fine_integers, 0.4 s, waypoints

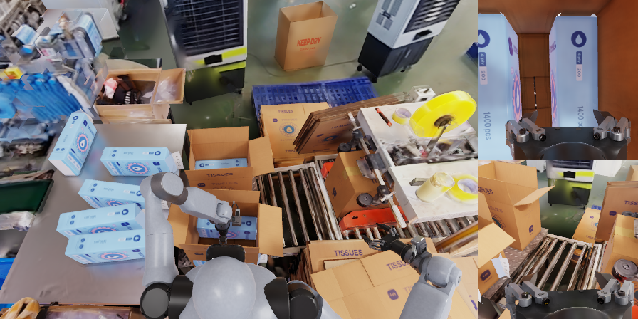R 302 -568 513, 71 39 -58, 50 -87 3, 90. L 329 59 220, -16 0 -99, -99 4 16, 89. Camera -114 -41 1619, 57 2 -82, 2 -100 -1
30172,-56802,51316,-25283,-7017,-13117,8980,32871,5897,21967,20958,-21776,-1654,8855

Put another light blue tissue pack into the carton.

30172,-56802,51316,-25283,-7017,-13117,8980,35806,6880,33885,21649,-22516,-33,8950
